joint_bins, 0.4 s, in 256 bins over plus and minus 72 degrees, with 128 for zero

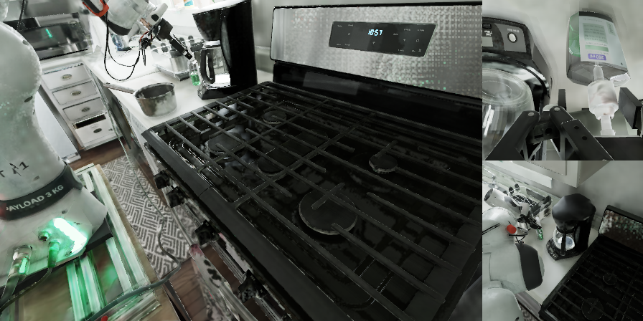R joints 50 49 0 -70 -41 122 94, 604 530 132, 52 -23 -82, 39 92 -1, 57. Camera 128 -504 367, 43 67 -60, 78 -61 -12

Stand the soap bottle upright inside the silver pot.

128 128 128 128 128 128 128 15
